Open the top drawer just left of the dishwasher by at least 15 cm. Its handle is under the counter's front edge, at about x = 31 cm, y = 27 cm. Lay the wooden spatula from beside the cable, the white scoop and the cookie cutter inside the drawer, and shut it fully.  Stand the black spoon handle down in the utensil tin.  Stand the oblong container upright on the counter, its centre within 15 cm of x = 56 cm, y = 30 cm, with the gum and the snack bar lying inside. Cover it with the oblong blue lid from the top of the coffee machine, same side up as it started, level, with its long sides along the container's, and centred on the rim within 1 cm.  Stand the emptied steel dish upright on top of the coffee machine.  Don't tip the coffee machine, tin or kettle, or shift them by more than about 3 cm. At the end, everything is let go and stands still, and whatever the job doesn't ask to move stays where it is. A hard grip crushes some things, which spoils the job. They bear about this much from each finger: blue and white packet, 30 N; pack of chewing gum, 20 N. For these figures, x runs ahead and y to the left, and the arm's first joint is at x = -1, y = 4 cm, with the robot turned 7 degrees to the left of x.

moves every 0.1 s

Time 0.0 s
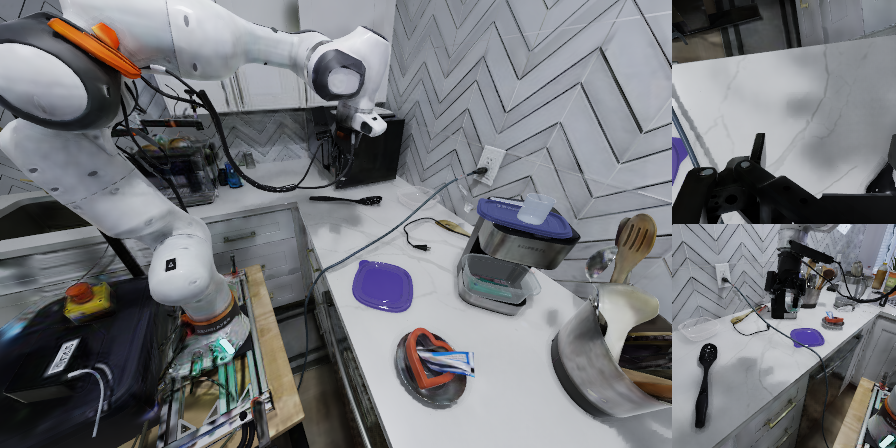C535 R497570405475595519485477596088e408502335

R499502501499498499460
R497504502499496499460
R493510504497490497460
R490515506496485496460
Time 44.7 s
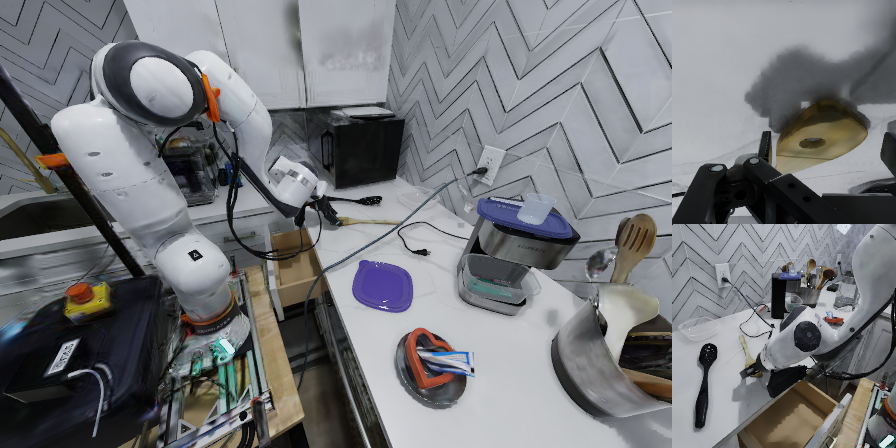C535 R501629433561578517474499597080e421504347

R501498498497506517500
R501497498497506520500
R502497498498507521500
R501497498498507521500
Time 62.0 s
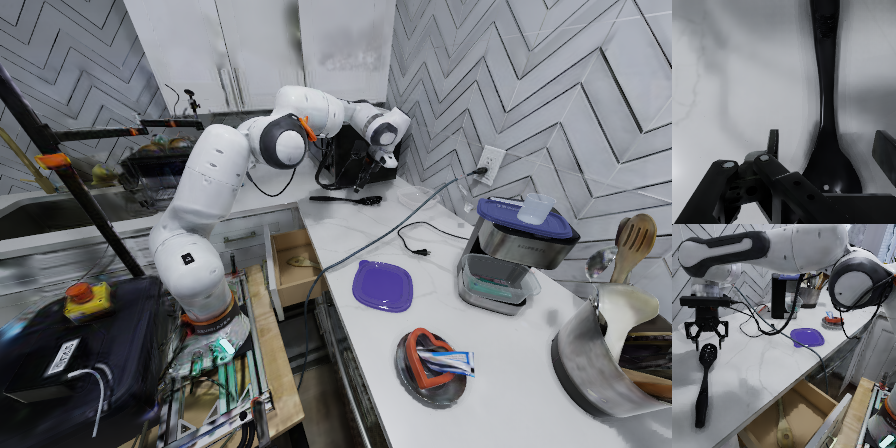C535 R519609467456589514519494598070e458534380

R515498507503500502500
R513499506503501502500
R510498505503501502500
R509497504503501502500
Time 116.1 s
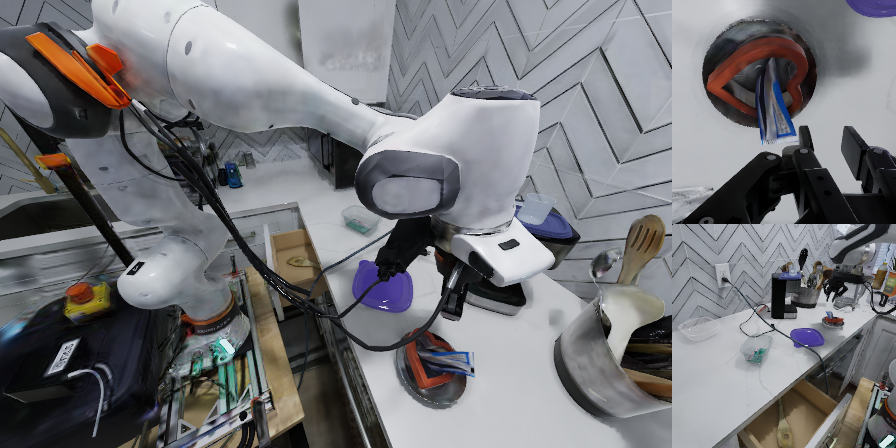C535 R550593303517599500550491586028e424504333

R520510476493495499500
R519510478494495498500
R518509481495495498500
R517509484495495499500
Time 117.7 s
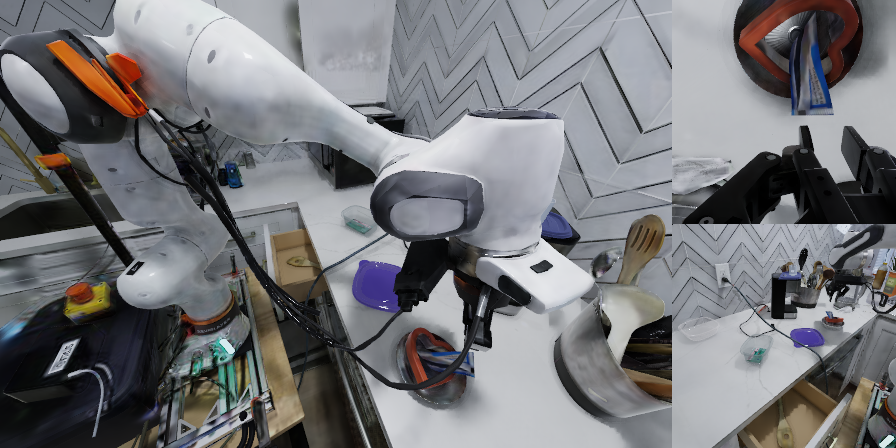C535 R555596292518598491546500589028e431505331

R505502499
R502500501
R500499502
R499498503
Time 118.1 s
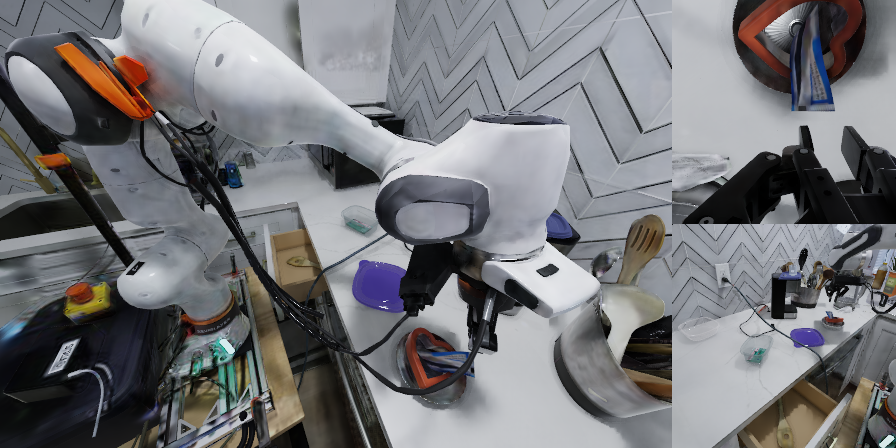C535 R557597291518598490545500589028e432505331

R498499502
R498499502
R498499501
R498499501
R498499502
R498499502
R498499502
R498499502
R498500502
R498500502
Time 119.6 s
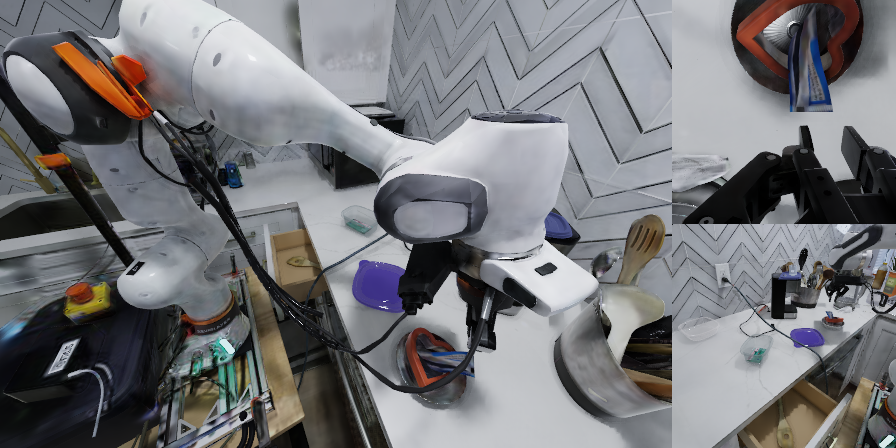C535 R556597292519598491545500589028e432505331

hold
hold
hold
hold
R501504499500500500534
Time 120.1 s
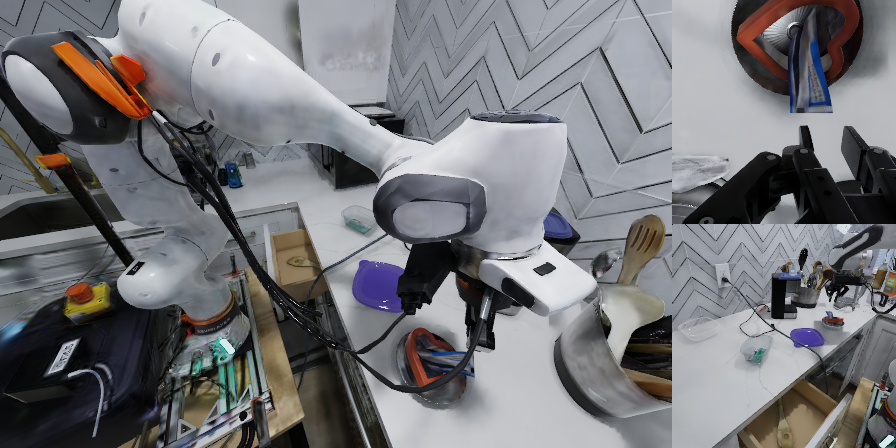C535 R556597292519598491545500589030e431505331

R502508499500499500534
R504519498500499500530
R508528496499498500521
R511537494499497500513
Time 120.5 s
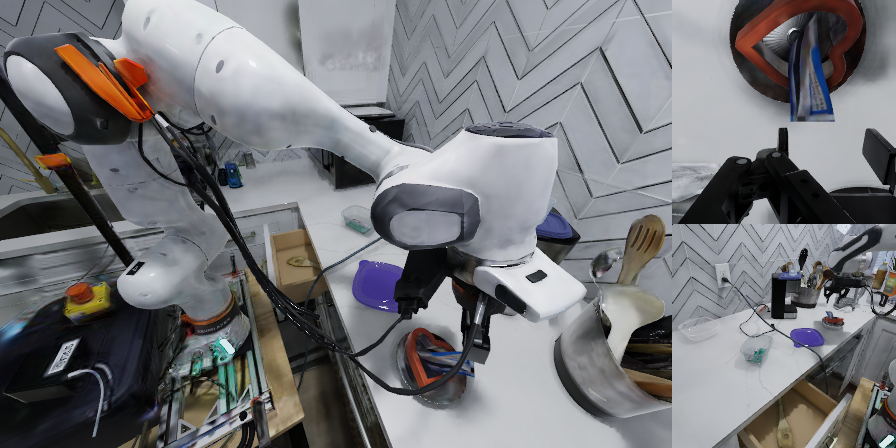C535 R556601292518598491545500589060e432505331

R513540493499497500500
R513533494
R512529493
R511524494
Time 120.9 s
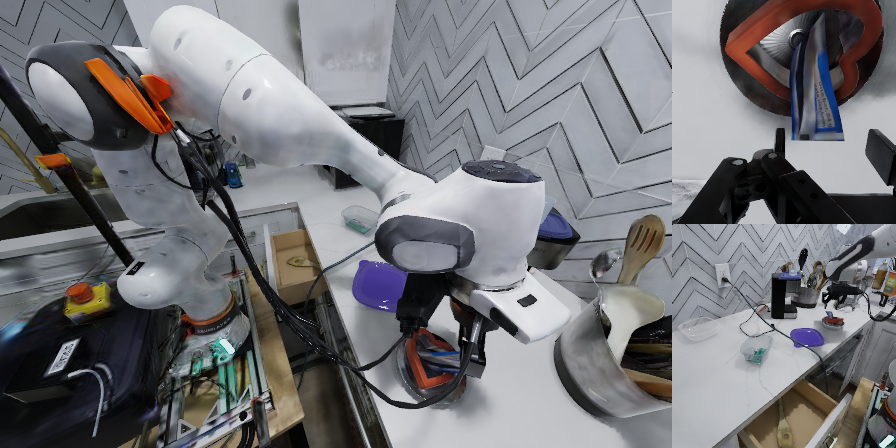C535 R557610291518598491544500590062e437507330

R510521494
R509516494
R509514494
R509513494
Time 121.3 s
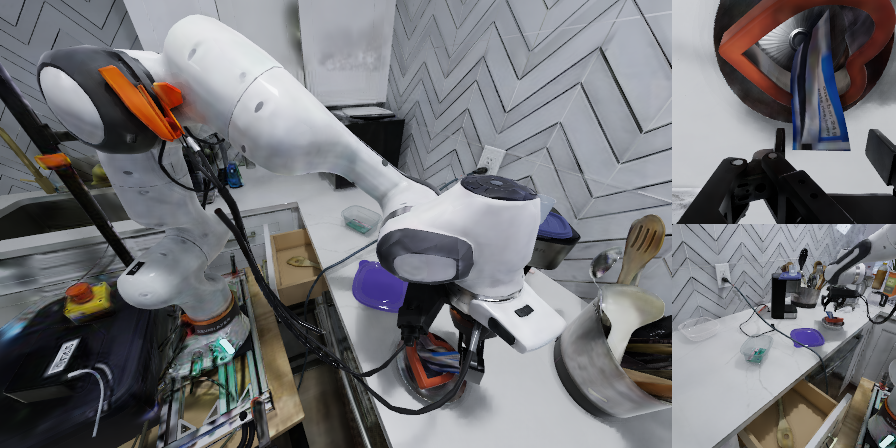C535 R558614291518598491544500590062e439508330

R509514495
R508515495
R508513495
R508512495
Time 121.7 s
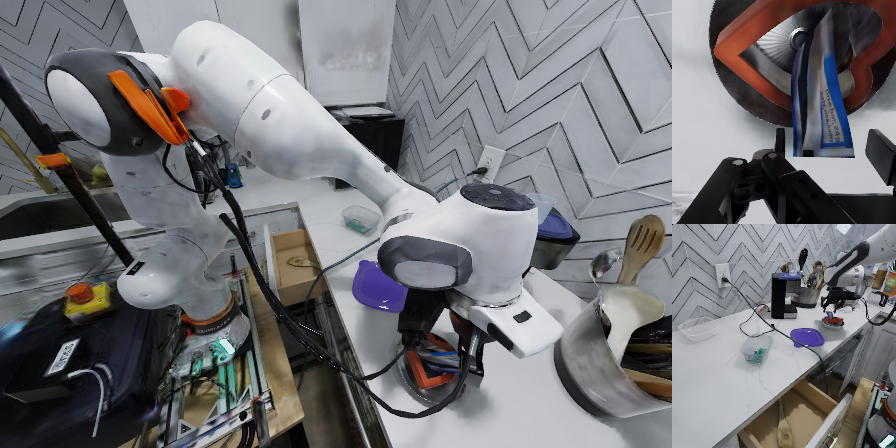C535 R559617291518598491544500590062e441509330

R508511495
R507509495
R507508495
R507506495
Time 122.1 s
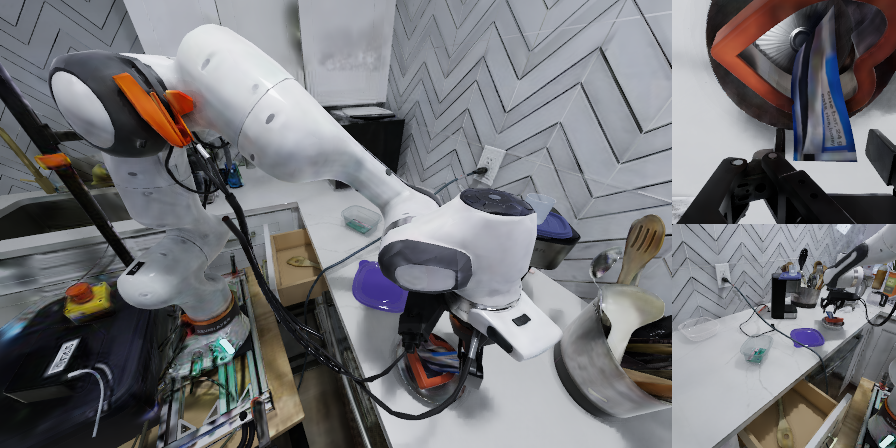C535 R559618291518598491544500590062e442509329

R506505495
R506505496
R506505496
R506505496
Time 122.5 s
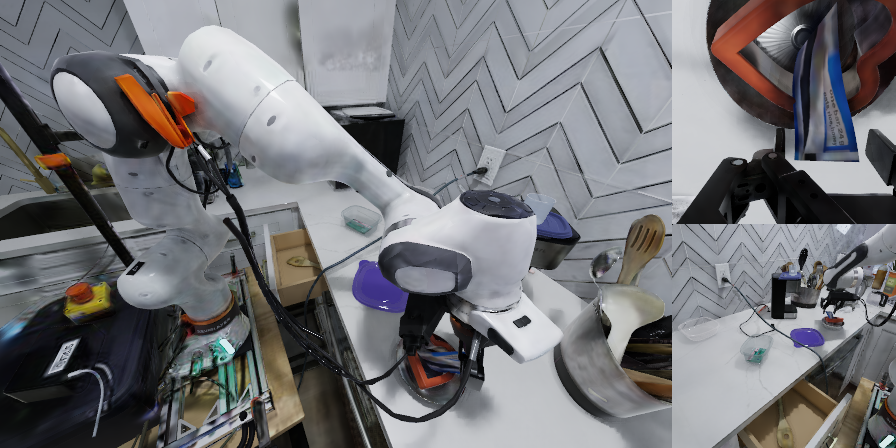C535 R559619290518598491544500590062e442509329

R505503497
R504501498
R503499499
R503498499
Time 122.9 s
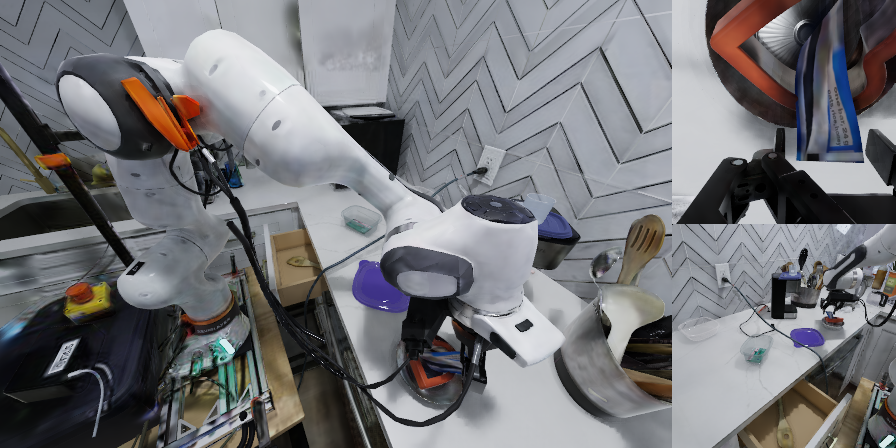C535 R560619290518598491543500590062e443510329

R501498500
hold
hold
hold
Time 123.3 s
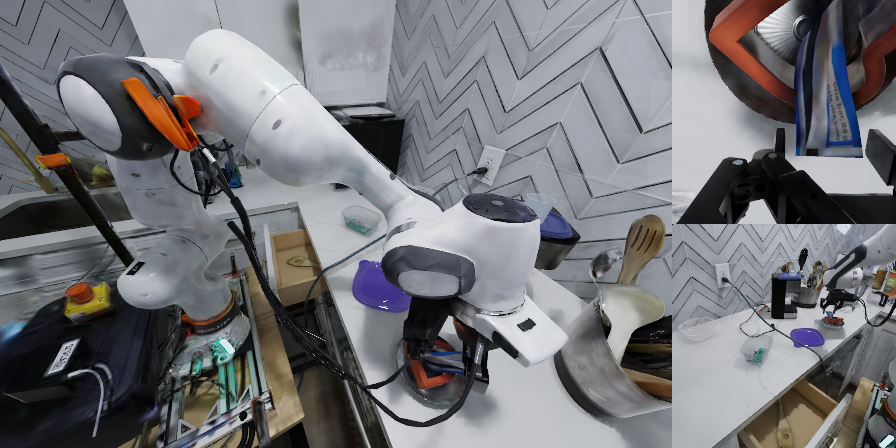C535 R561619289519598491543500590062e444510329

R499500500500500500485
R499500500500500500485
R499500500500500500488
R499500500
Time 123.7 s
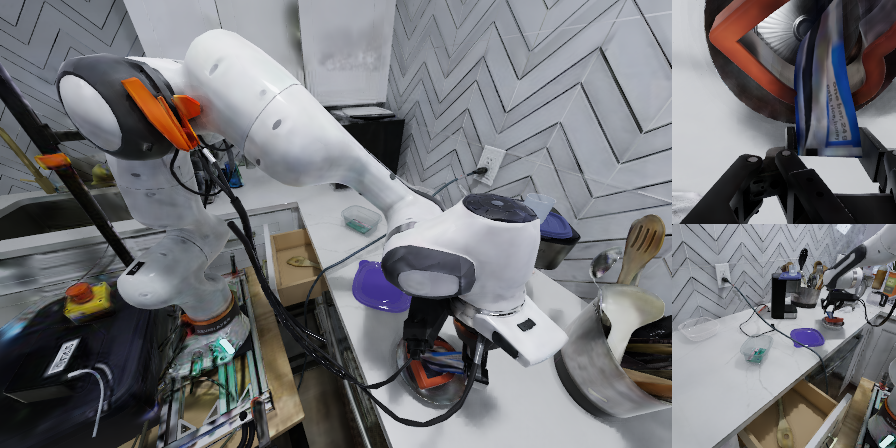C535 R561619289519598491543500590047e443510329

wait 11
R498496501
R497492501
R495480502
R492469503
R489455505
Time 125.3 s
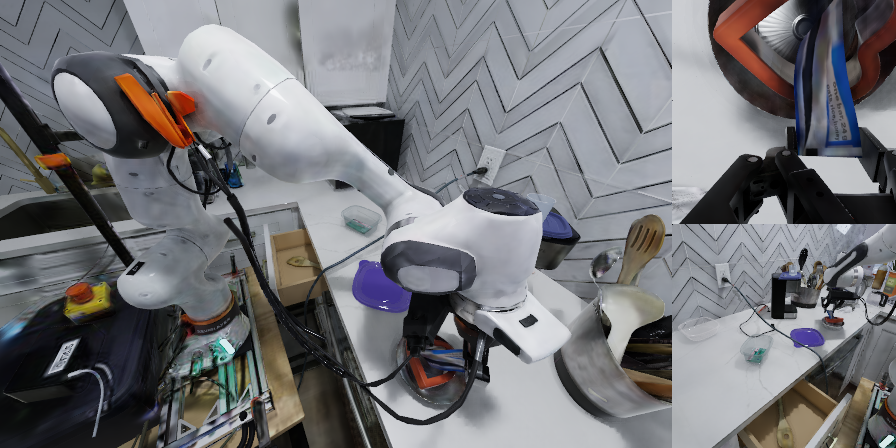C535 R560616290519598491543500590047e441509329

R488446506
R486444510
R486446513
R486456524500501502500
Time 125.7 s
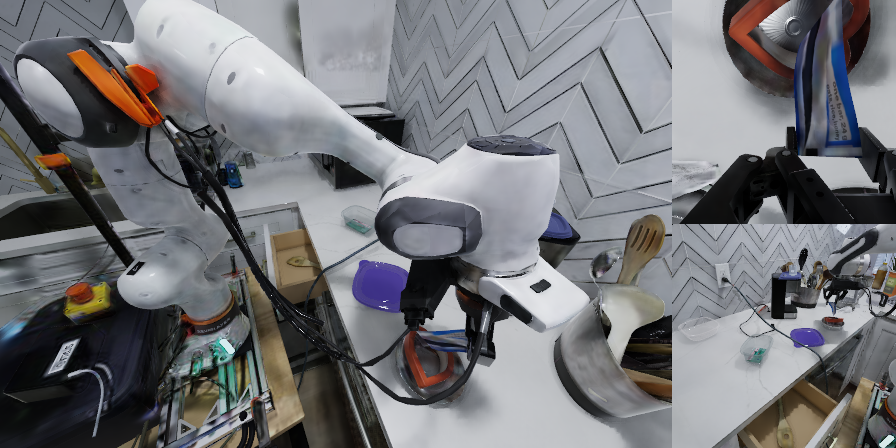C535 R558601293520598493543498590047e434506331

R487465534500503503500
R489476533499503503500
R491483537499504504500
R490487539499505504500
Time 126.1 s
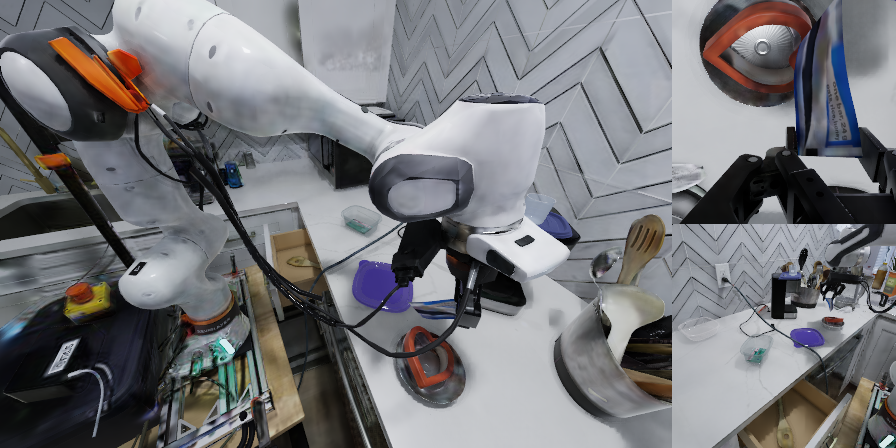C535 R555594302518598495543497590047e429504333

R490488542499506504500
R492490531498505503500
R491489532498505503500
R490489534498505503500
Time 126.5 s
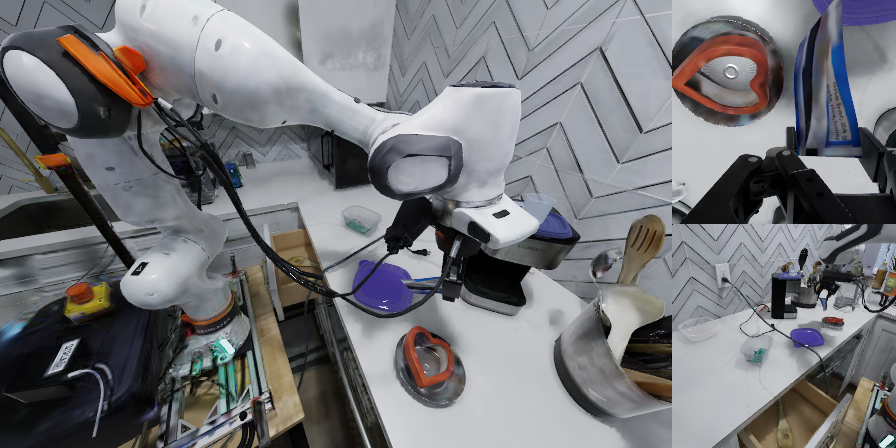C535 R554592315515599496546496589047e426504335

R489488539498506503500
R490489531498505503500
R489489532498505503500
R488490533498505503500
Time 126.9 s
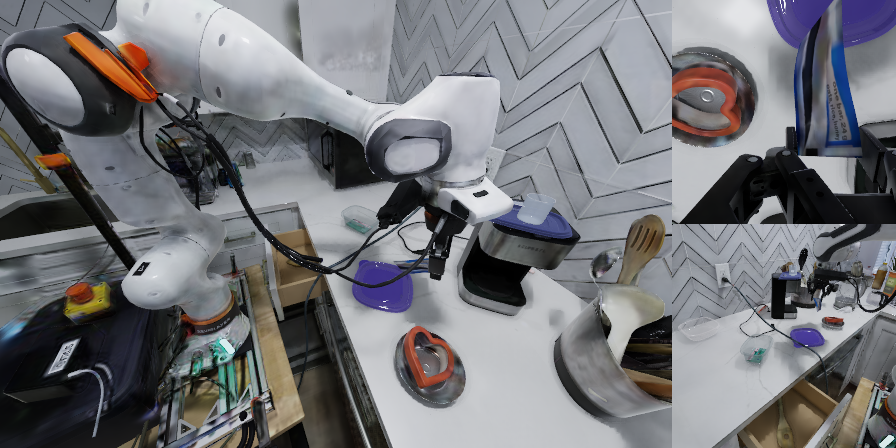C535 R552590327512599498549496587047e425504336

R488490539498506503500
R490491531497505502500
R489492532497505502500
R487493533498505502500
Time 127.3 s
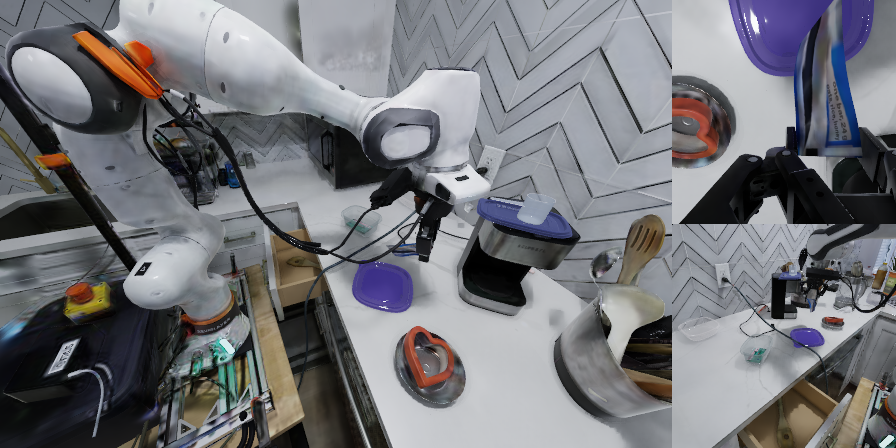C535 R549589339510599498551496586047e423503337

R485494537498505503500
R487495529498505502500
R485496531498505502500
R484497534498505502500
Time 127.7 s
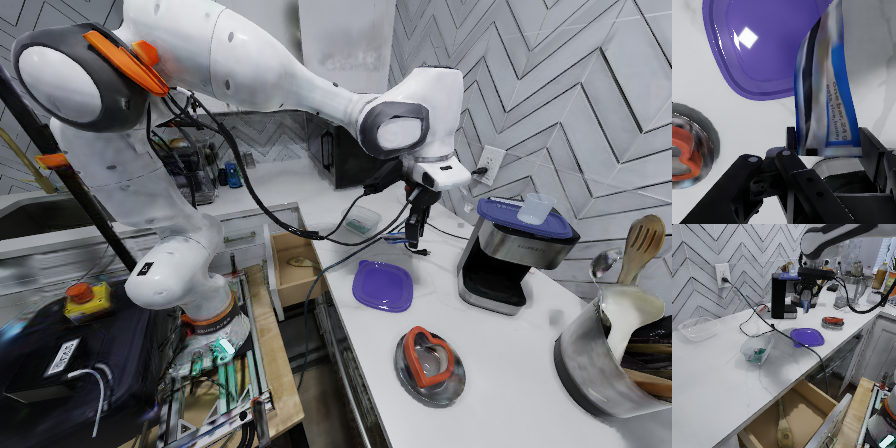C535 R546589349508600499554497584047e422503339

R482498539499505502500
R484497532499505502500
R483498533499505502500
R482498535499505502500
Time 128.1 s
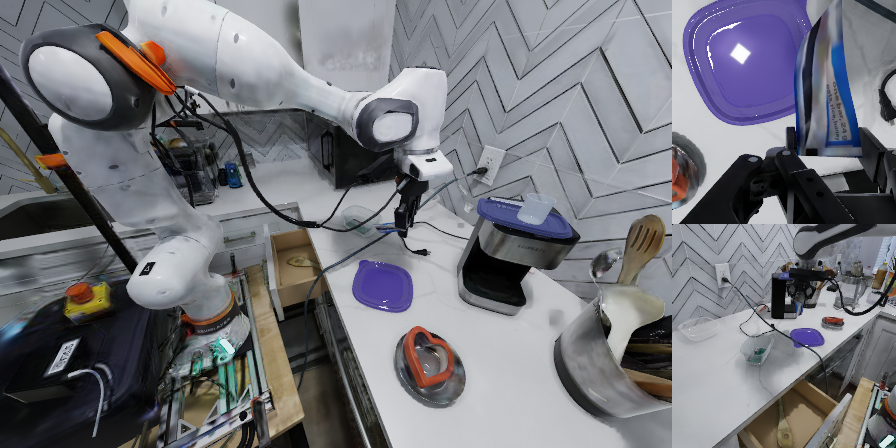C535 R543589360506600499555498583047e421503340

R481498541500506502500
R483498533500505502500
R483498535500505502500
R483498536500506502500
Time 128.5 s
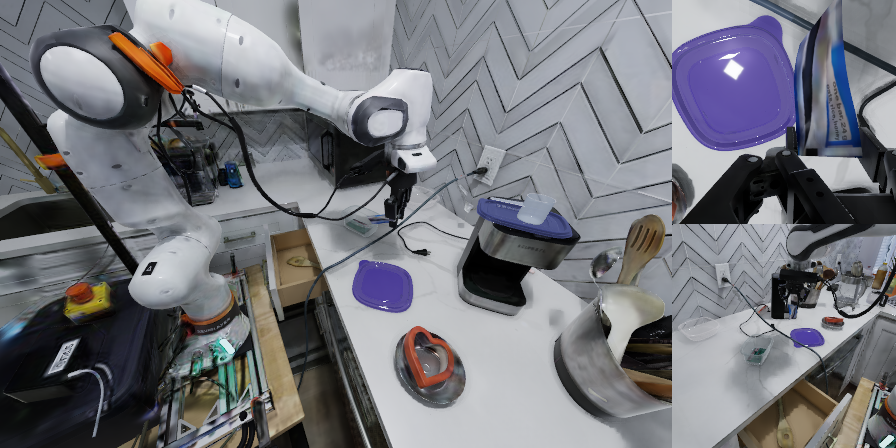C535 R539590372504600499557498582047e421503341

R482497542501506502500
R485497534500505502500
R485497535500505502500
R485497537500506502500
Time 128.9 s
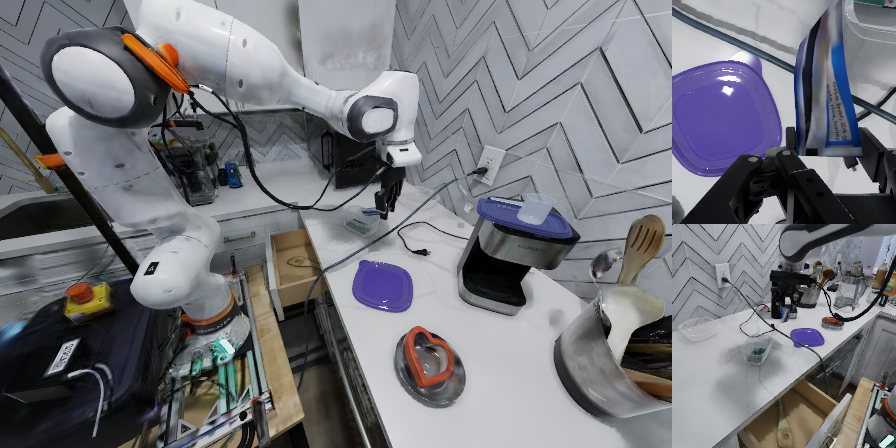C535 R535590383503600500559498580047e421503343

R484497543501506503500
R488497536501505502500
R489497537501505503500
R490498539500506503500
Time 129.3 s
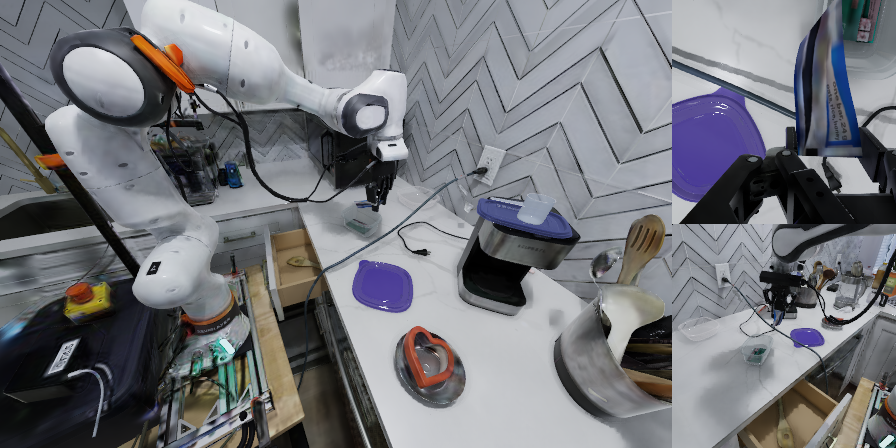C535 R531590392502600502561497579047e420503344

R489499545501506504500
R491500538500505503500
R491503539501505503500
R491506540501506504500
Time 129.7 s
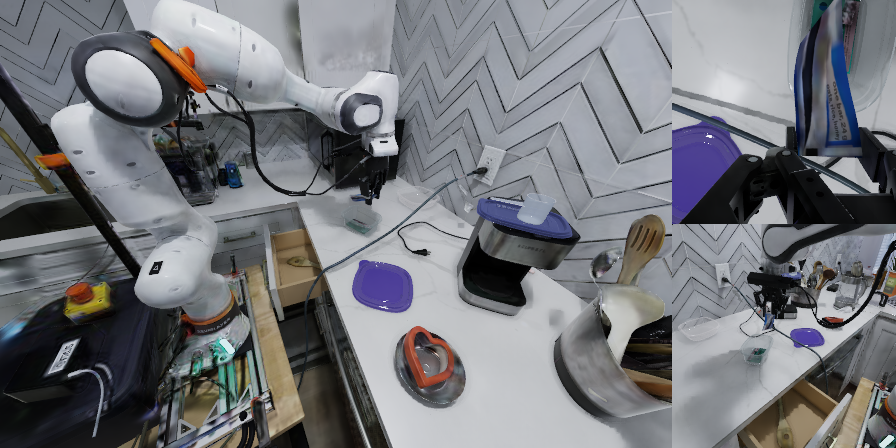C535 R527590405500600503564497577047e422504345

R493506537501506504500
R496517531501507504500
R500527525501507504500
R505537515502508504500
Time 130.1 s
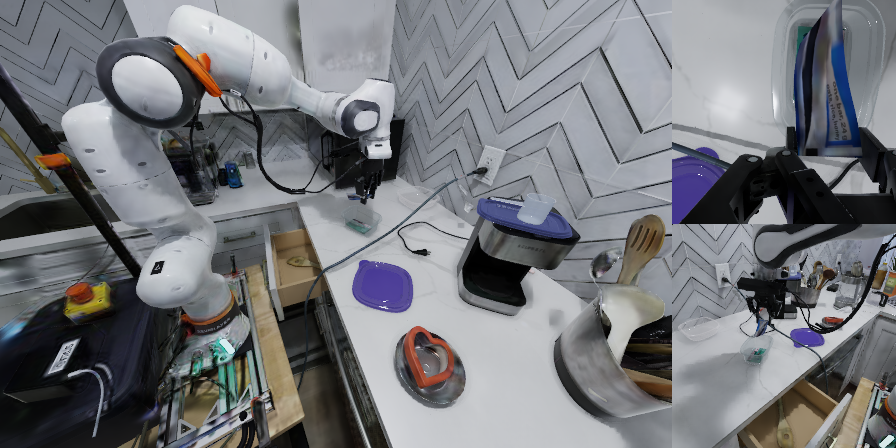C535 R525595412497600504567499575047e426505347

R509544508502508504500
R508538504502507503500
R507538501502506502500
R506534500502506501500
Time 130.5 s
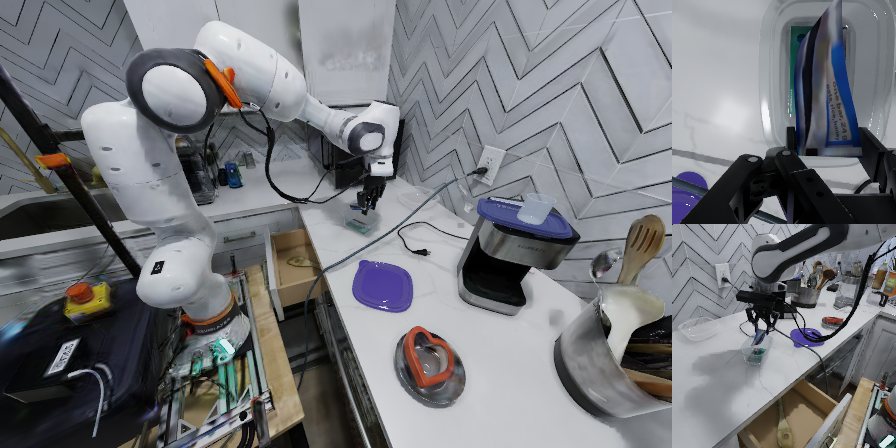C535 R526606413493600506569500572047e432506349

R505526499501505500500
R503524500501504500500
R503521501501504500500
R502519501500504500500
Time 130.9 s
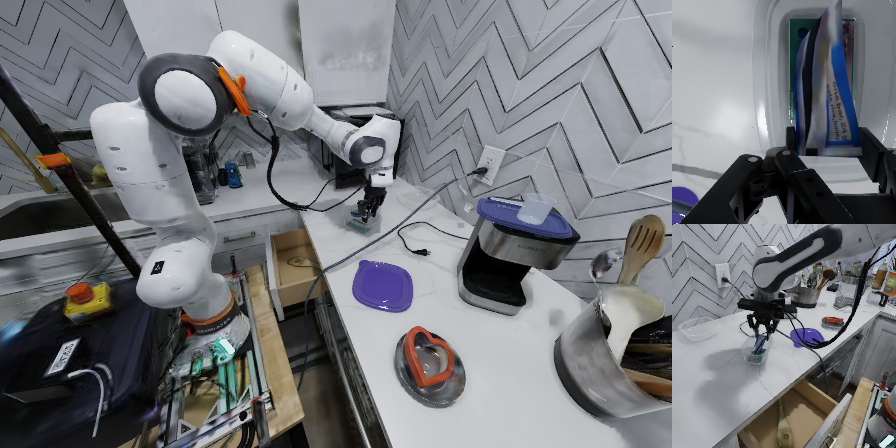C535 R527615413492599507571501571047e435507349

R502514501500503499500
R502512502500503499500
R502511502500503499500
R502511501500503499500
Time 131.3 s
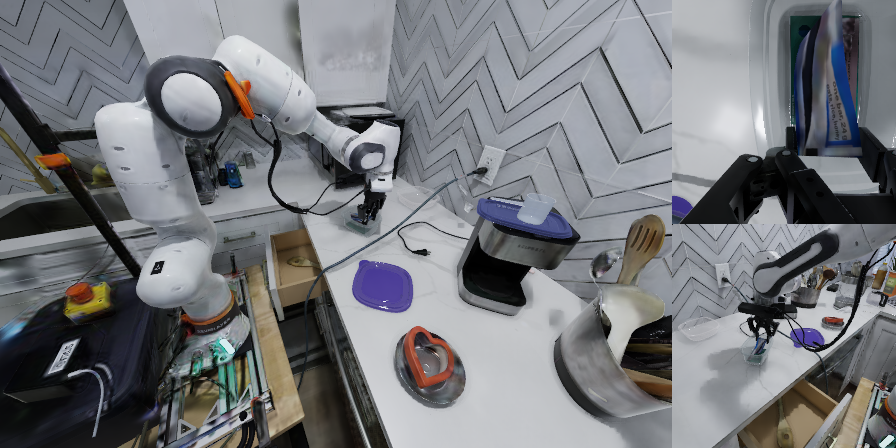C535 R527618413492599507571501571047e437508350

R502511501
R502510502
R502509502
R502509502
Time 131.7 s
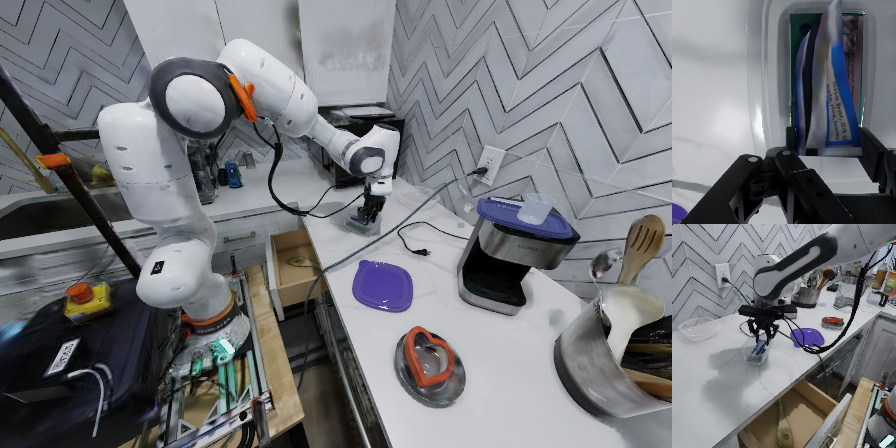C535 R527621413492599508571500570047e438508350

R502507501
R502505501
R502503501
R502502501
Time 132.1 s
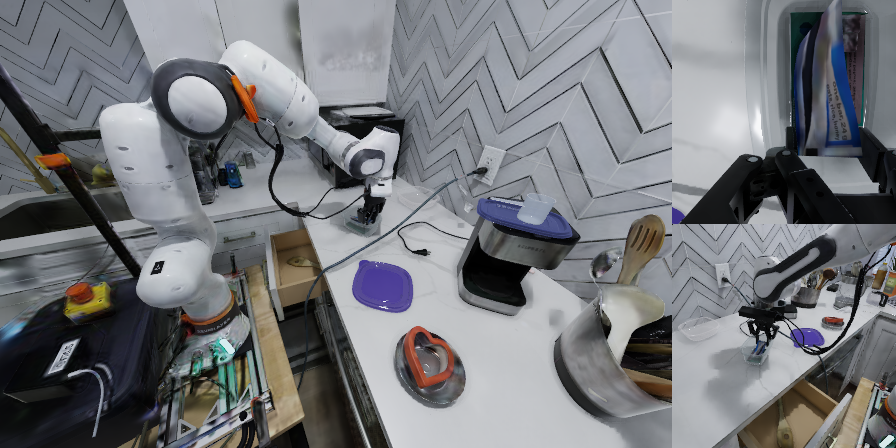C535 R527622413492599508571500570047e438509350

R502502501
R501502501
R501502501
hold
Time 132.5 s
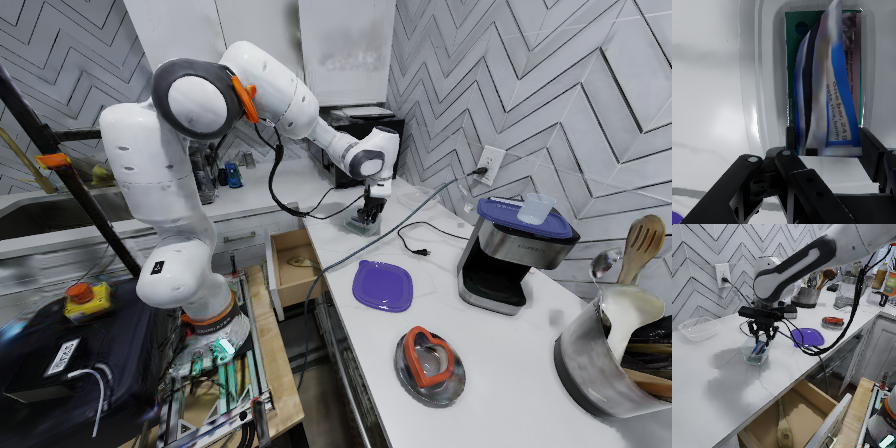C535 R528622413492599508573500569047e438509350

hold
hold
hold
hold
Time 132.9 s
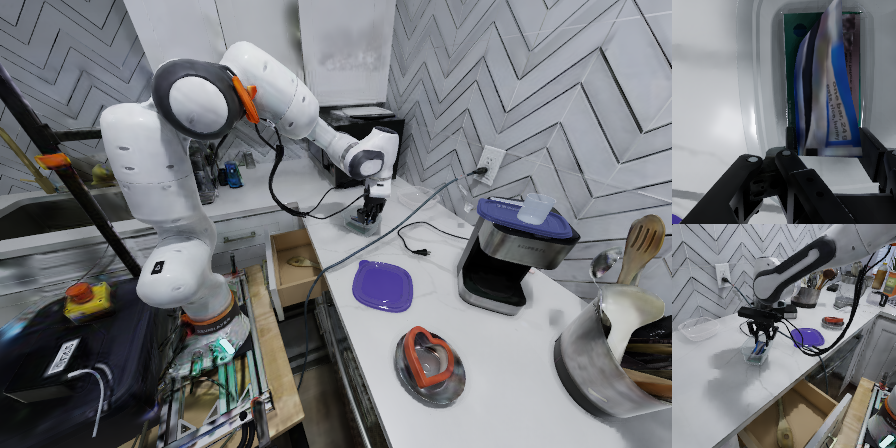C535 R528623413493599508573500568047e438509350

hold
hold
hold
hold
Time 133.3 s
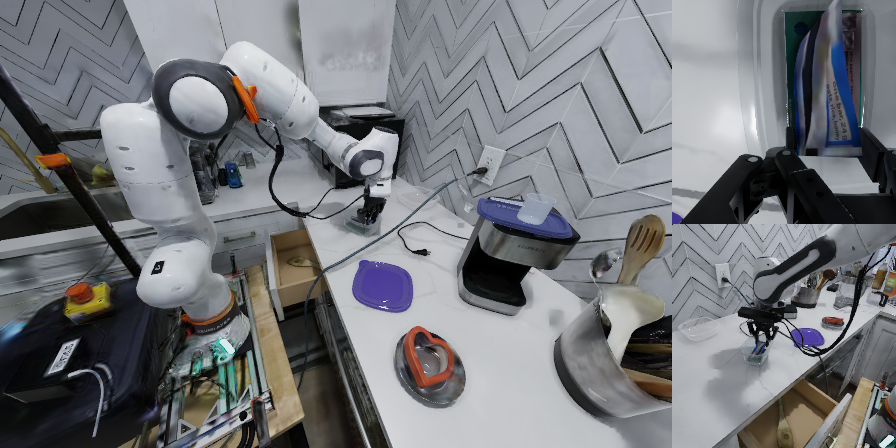C535 R528623413493599508573500569047e438509350

R500499500500500500508
R500499500500500500508
R500499500500500500506
hold
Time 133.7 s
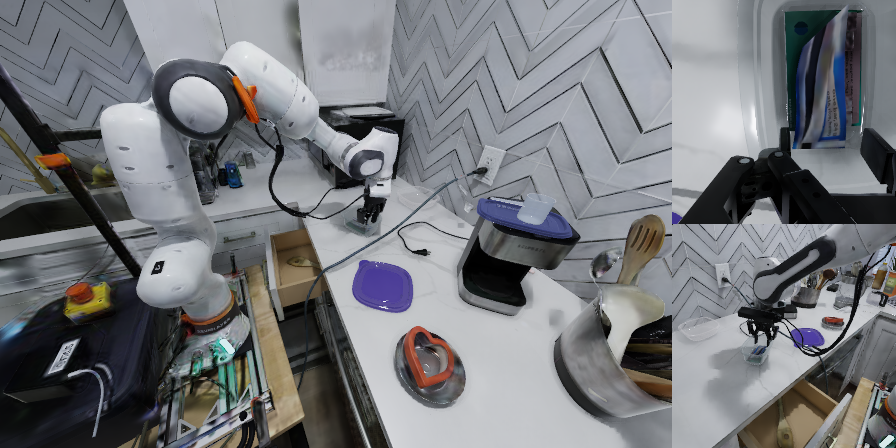C535 R528623413493599508573500569055e438509350

hold
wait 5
R501495500
R501491499
R501479498
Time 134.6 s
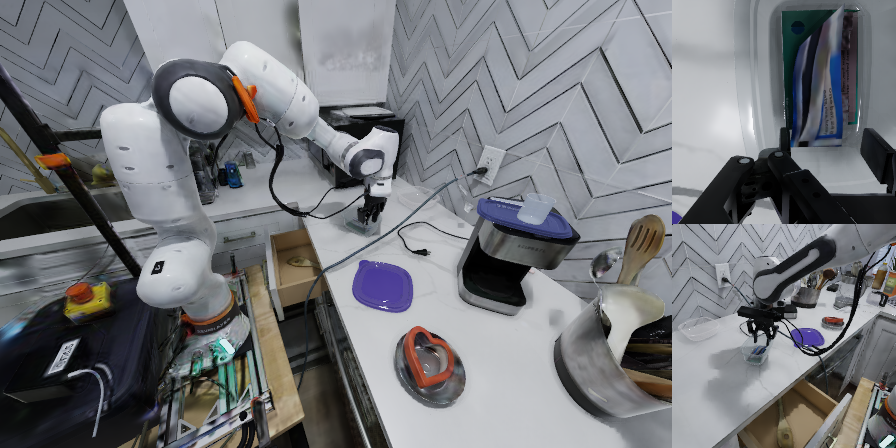C535 R528622413494599508573499569055e438508350

R501469496
R498460492499497500500
R495455489499495500500
R491459484498489498500
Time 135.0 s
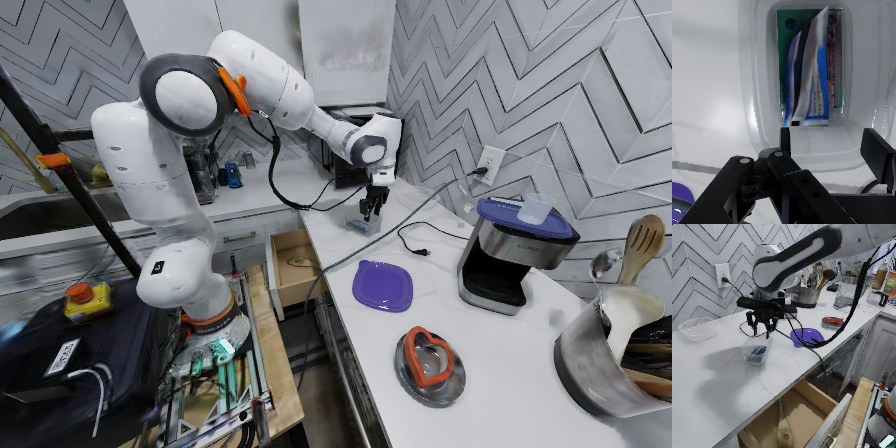C535 R530613413495600508572498569055e435507349

R487465480497483496500
R484473475496478494500
R481479471495475494500
R478482468495474493500
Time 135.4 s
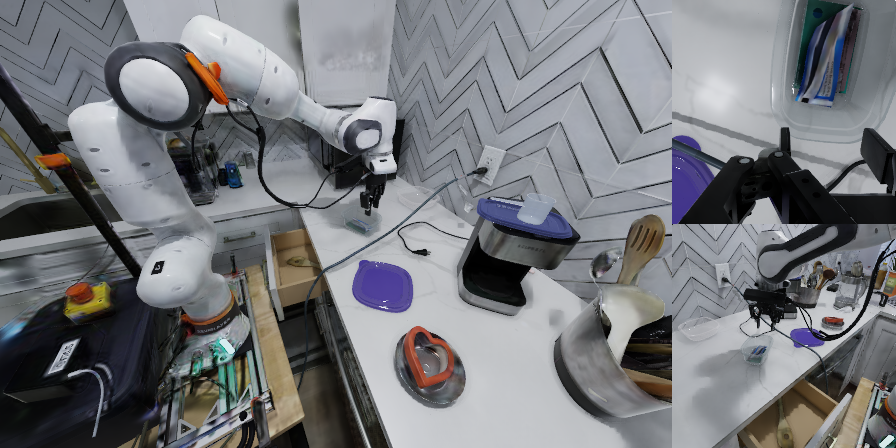C535 R528603408501600504557496582055e427505347

R477483466495473493500
R477483466495472492500
R478483467496472491500
R479484468496472490500
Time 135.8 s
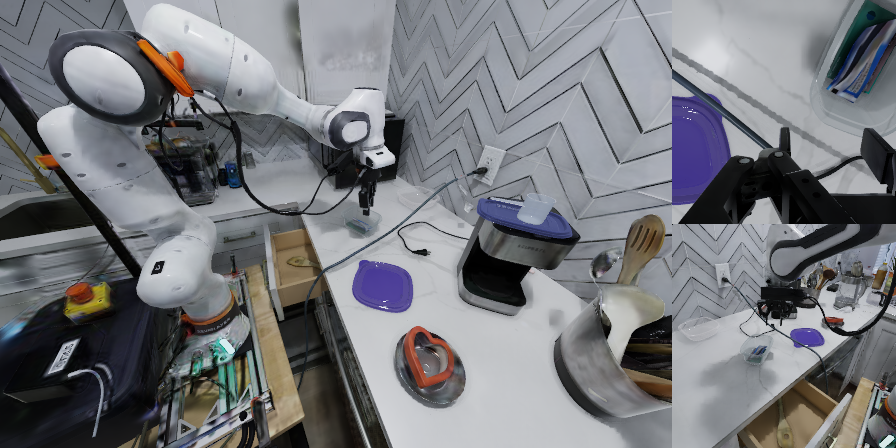C535 R524597400508600501533497594055e416503343

R480485469496472490500
R482488465496472491500
R485491462497472493500
R491496455497471496500
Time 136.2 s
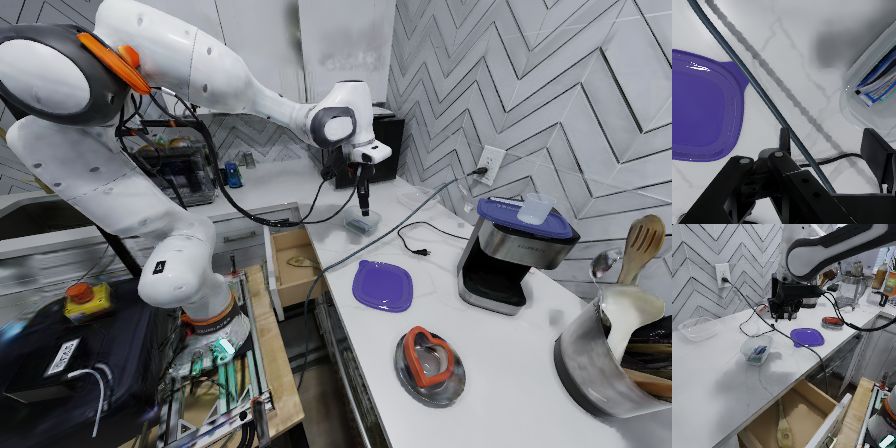C535 R521593391515599500507499600055e405503339

R496500451497471498500
R497503463498478499500
R499505464498479500500
R500506463498477500500
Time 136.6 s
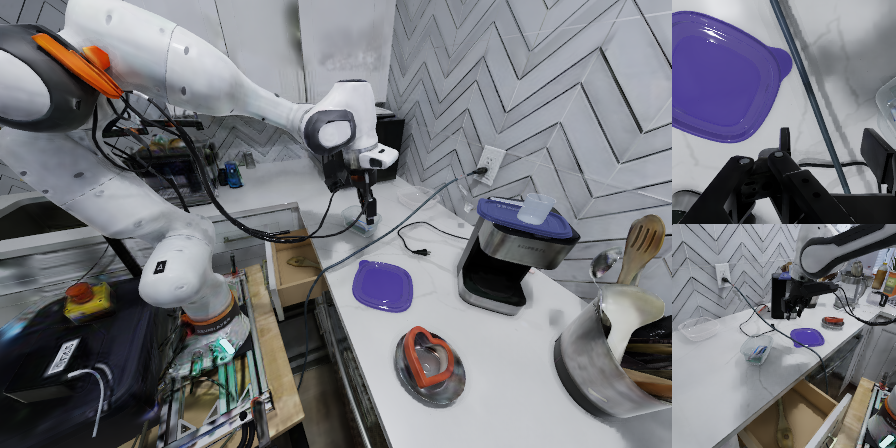C535 R521592378515599501485501599055e401503335

R500505471499480500500
R501505466499479500500
R501504463498477501500
R500504470499481500500
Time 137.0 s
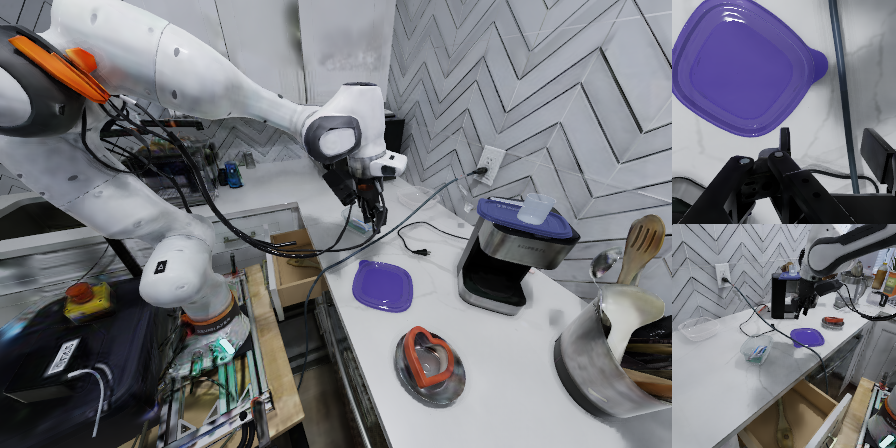C535 R523593368514599503467502594055e401503333

R500504466498479501500
R500504463498477501500
R498503470498480501500
R498503466498479502500
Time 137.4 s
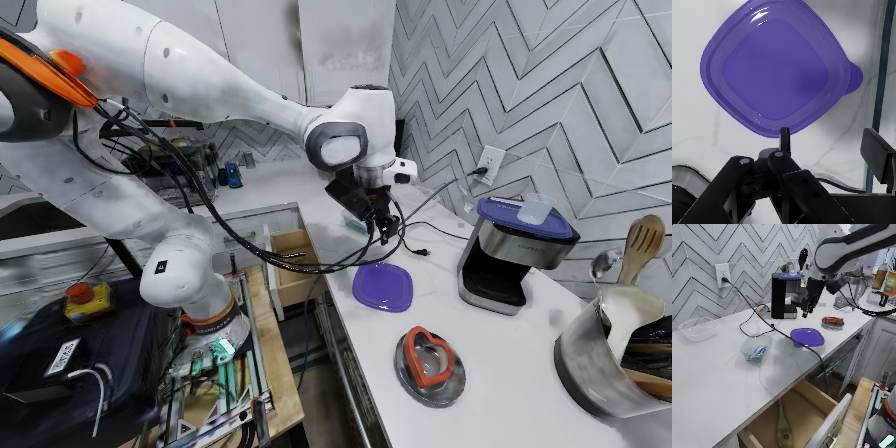C535 R525594357513599504450504587055e401503331

R498503463498476503500
R497503470498480503500
R500502466498479503500
R502501464498477503500
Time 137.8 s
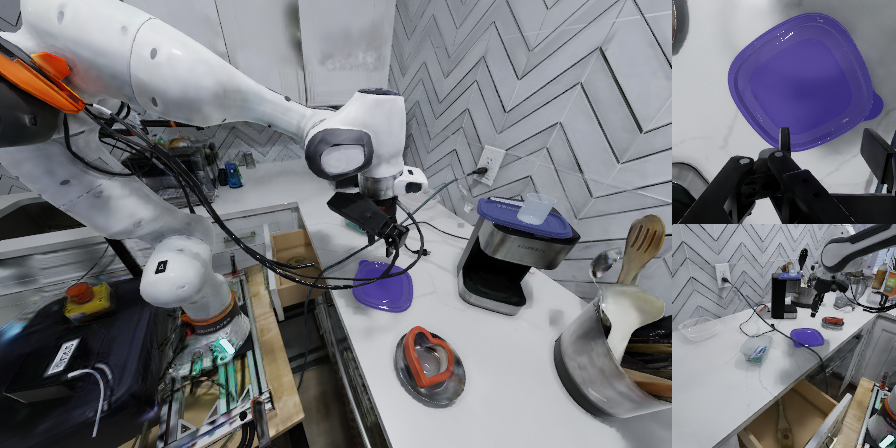C535 R526595347511599504435504575055e402503329

R502501471498481502500
R504501467498479503500
R505502464497477503500
R505502471498480503500
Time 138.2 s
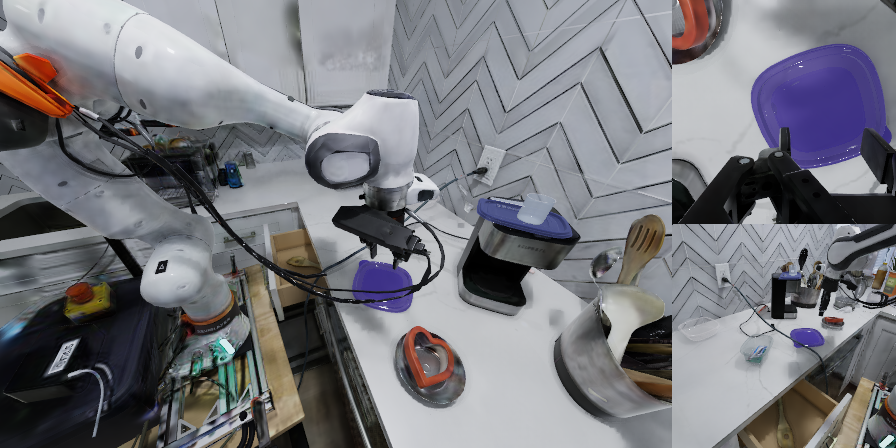C535 R526596336510599504421505562055e403503327

R507503467498479503500
R507503463498477504500
R506502470498480503500
R507502466498479503500
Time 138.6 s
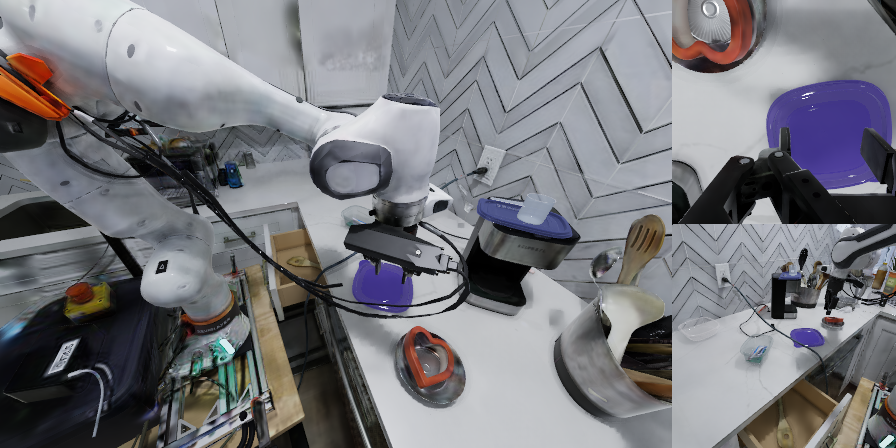C535 R528596326508600505411505546055e406503326

R508502463497477504500
R506501471497480503500
R507502467497479503500
R508502463498477504500
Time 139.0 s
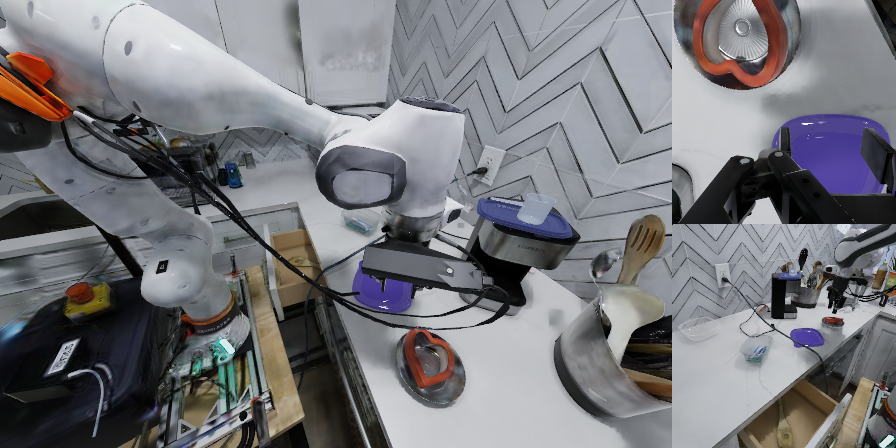C535 R529597316506600503404505528055e410503326

R506501470498481504500
R507501467498480504500
R508502469498480503500
R507502470498480503500
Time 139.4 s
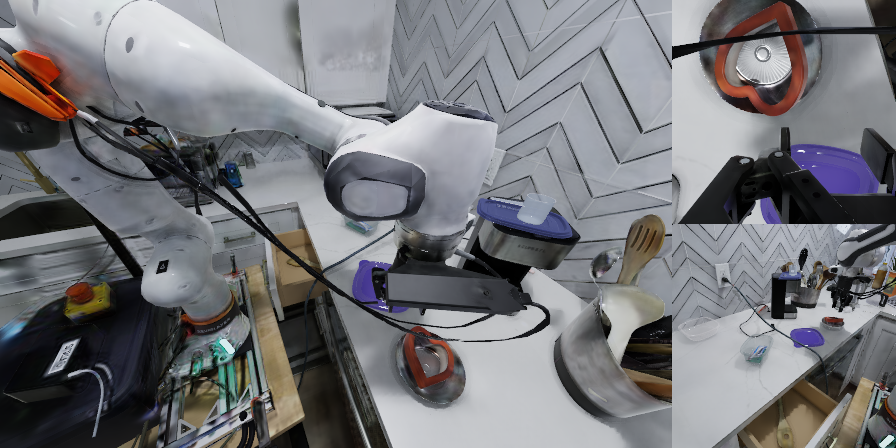C535 R531598306504600502401503511055e414503326

R505501479499486503500
R505501483499487503500
R504500485500488503500
R504500485500488502500
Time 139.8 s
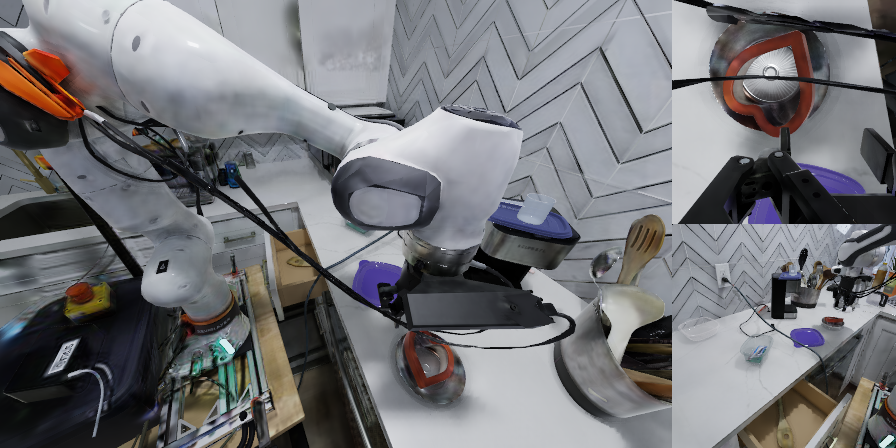C535 R532598300502600500400502500055e417503326

R503500486500490502500
R503500489501491502500
R502500492501492502500
R502500493501492502500
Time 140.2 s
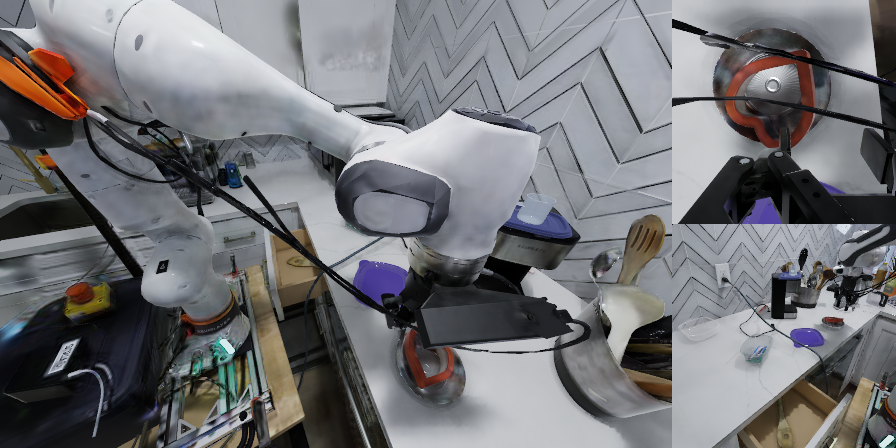C535 R533598296502600499400502493055e419503327

R502500493501492502500
R502500493501492502500
R502500495501494502500
R502500497502496502500
